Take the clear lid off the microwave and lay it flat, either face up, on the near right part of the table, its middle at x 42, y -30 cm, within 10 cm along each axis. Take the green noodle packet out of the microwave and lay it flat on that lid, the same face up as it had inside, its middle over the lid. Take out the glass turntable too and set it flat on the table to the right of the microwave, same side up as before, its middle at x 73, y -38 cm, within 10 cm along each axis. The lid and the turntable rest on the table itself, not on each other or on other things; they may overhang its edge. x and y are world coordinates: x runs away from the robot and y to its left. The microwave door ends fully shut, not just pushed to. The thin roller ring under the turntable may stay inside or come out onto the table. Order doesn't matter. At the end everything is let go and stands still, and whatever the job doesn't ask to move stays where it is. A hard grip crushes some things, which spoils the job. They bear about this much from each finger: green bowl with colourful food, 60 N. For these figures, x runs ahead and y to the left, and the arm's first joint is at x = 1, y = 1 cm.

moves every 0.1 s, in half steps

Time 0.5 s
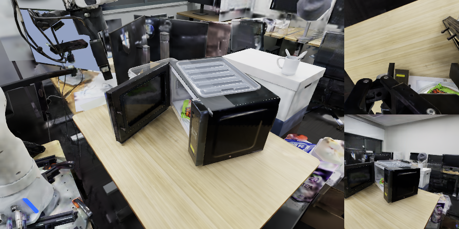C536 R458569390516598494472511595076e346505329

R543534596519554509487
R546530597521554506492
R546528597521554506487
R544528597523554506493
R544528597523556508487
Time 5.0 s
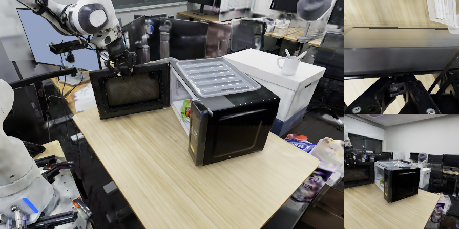C536 R453604463519598507592480534034e382492366

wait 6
R515484487501500498500
R530468476505500494500
R561438459510500491510
R585412443513500488510
R591410441517498487510
R583418444517498487500
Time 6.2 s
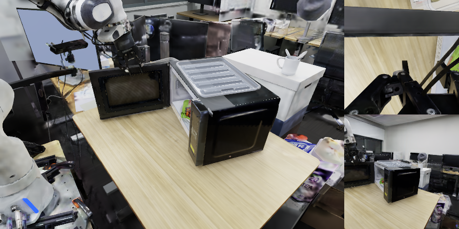C536 R466595456524597510591474532044e380492364

R570434450517498488500
R570454456519498488500
R575468457519498488500
R578478455519498488500
R582484454517498488500
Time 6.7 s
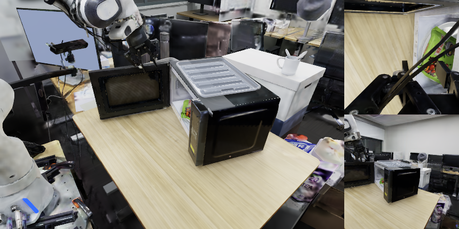C536 R482588449530594518589466529044e380492361

R585488456517496488500
R587490461519496488500
R586494466520496490500
R581498469518498490500
R572500474514498492500
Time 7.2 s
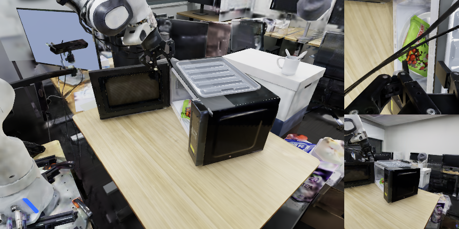C536 R497586442536590525587458527044e384491360

R561498480515498493500
R548496487513498494500
R541492492511498495500
R536490495511498495500
R533490498511498495500
